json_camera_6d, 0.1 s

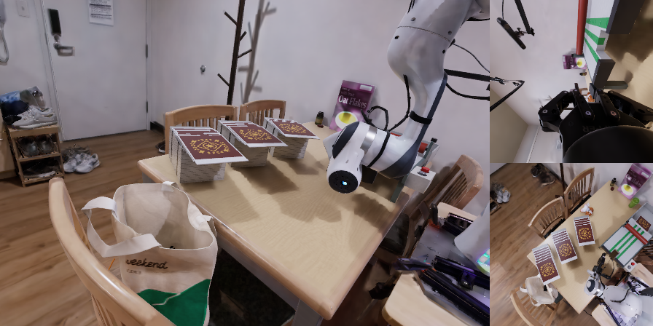R 374 -75 930, 38 -36 85, -14 89 44, 31. Camera 439, 15 -89 -42
{"arm": {"position": [0.374, -0.075, 0.930], "rotation": [0.913, 0.289, -0.287, -0.142, 0.886, 0.440], "gripper": 0.031}}

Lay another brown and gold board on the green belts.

{"arm": {"position": [0.334, -0.081, 0.943], "rotation": [0.981, 0.184, -0.067, -0.140, 0.898, 0.417], "gripper": 0.030}}
